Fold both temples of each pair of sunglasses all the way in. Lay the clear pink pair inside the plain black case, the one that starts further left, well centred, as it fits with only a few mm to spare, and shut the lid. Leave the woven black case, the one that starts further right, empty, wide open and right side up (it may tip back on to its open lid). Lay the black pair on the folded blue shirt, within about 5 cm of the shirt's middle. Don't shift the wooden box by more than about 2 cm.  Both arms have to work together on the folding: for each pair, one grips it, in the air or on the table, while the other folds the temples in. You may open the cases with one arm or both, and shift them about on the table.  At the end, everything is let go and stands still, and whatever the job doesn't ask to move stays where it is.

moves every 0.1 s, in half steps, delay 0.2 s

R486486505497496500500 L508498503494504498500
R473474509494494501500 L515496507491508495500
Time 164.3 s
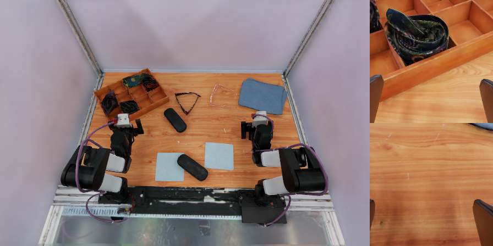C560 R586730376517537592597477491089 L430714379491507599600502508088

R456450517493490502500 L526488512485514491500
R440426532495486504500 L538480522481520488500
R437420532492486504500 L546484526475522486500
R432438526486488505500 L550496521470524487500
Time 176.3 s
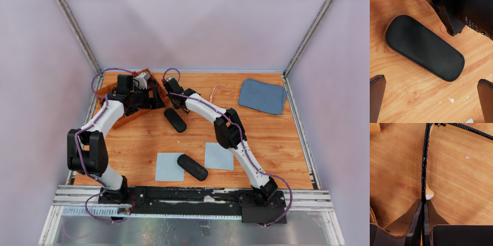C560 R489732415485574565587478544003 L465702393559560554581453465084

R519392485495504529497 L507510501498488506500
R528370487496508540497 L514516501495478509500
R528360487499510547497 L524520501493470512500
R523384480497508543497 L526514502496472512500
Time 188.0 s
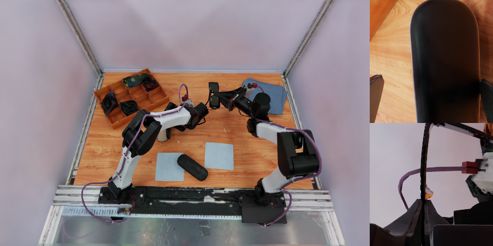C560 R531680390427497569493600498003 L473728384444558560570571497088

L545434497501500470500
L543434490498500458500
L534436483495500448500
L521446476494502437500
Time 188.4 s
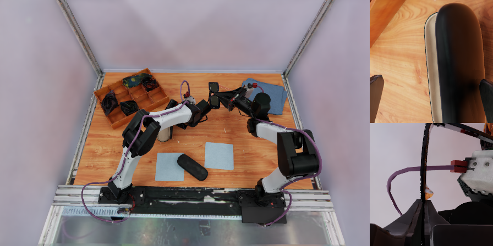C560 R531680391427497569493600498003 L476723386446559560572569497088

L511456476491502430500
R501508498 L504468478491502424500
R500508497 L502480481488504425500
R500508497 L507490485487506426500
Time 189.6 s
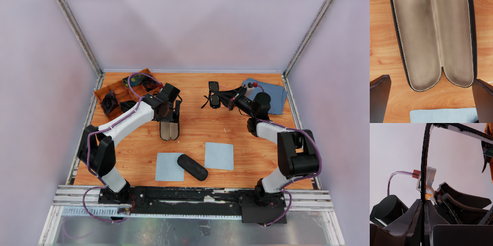C560 R531679391427496569493600499003 L476710376505586550600499491074

L579460483493508418491
L578456482494508417486
L578450482494508417491
L578446482495508418486
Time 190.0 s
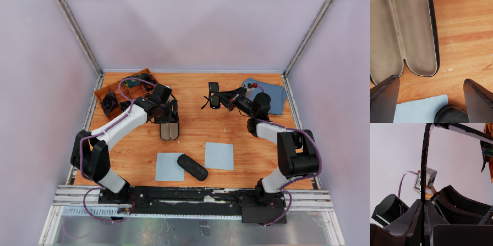C560 R531680391427497569493600498003 L482709373529584546595471492058

L576442483497510416491
L576438483497510416486
L574434484498512415491
L572428482500512416486
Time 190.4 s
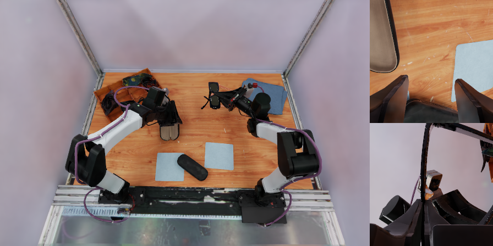C560 R531680391427497569493600498003 L489707370552575542583445496042

L569424480500512416491
L567418479502512416486
L564414479502514416491
L560410478504514417486
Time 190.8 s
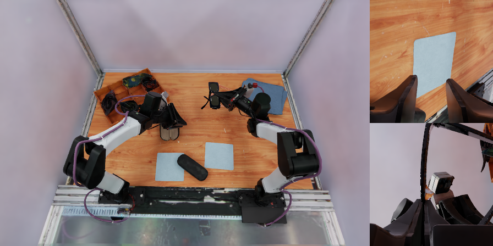C560 R531680391427497569493600498003 L496706368571559539564423501027

L556410477506516421491
L544422479508516435494
L537432475507516442495
L533436470508518451495
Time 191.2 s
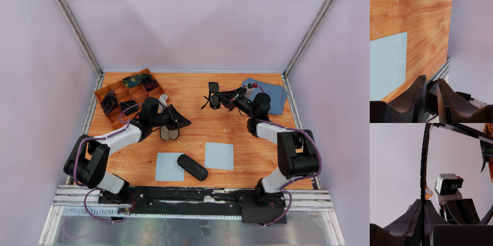C560 R531680391427497569493600498003 L502701368584537540538408505012

L531440466508518453500
L528446464508520458500
L520452465508518463500
L518454464507518465496
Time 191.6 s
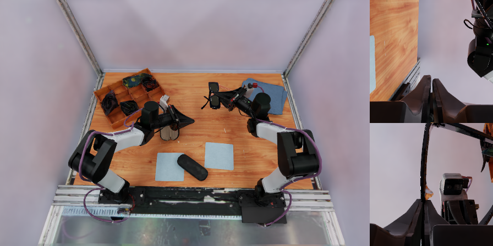C560 R531680391427497569493600498003 L506698368589522541521402506004

L518454461507518465500
L515460461508518471500
L510466465510518477500
L503468467511516483500
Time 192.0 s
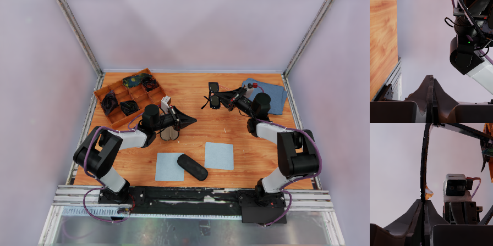C560 R531680391427497569493600498003 L509695367591510540508401507000

L502470468511516486500
L500476467510516490500
L500482467509516492500
L501484470508516493500
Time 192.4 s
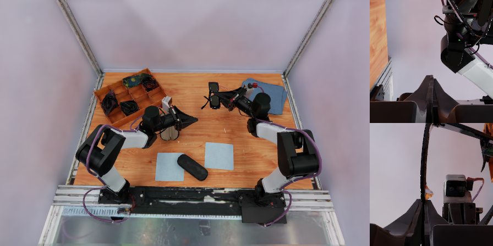C560 R531680391427497569493600498003 L510693367591506540504400506000

L501484476508512493500
L502484484506508495500
L500490490504504498500
L501494496
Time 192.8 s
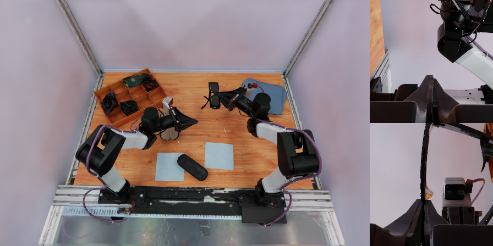C560 R531680391427497569493600498003 L510692364593503535502400503000

hold
hold
hold
hold
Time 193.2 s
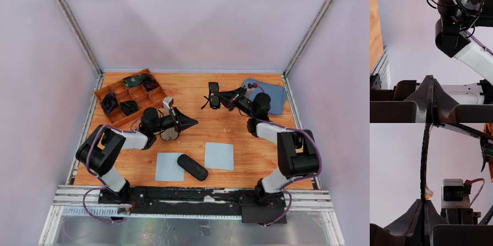C560 R531680391427497569493600498003 L510692363594502534501400502000

hold
L499502504
L499504504
L499504504
L499502504
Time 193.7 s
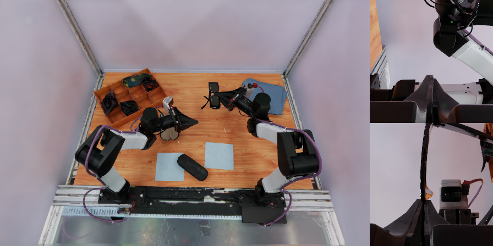C560 R531680391427497569493600498003 L510691363594502534501400502000

hold
hold
hold
hold
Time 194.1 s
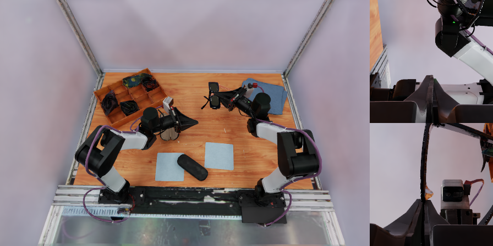C560 R531680391427497569493600498003 L510691363594503534502400503000

L529504502
L560508501
L587514502
L571510510
L566510523502496497500
L567506534504492495500
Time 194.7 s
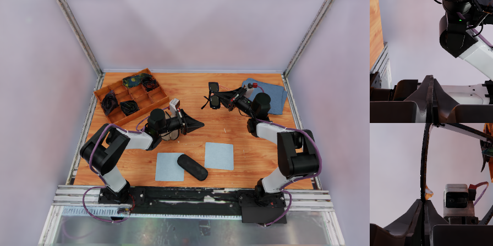C560 R531680391427497569493600498003 L518694360595504531503400504000

L569504536506494495500
L553504552504496495500
L525500575504496495500
L506496573504496495500
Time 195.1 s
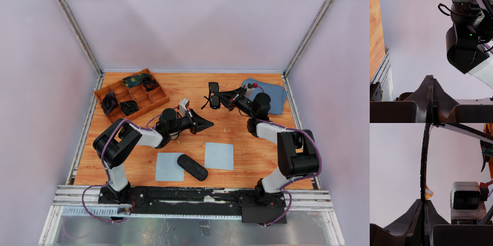C560 R531680391427497569493600498003 L528696363595505532504400504000

L500490581
L499486580
L504488566
L508474567
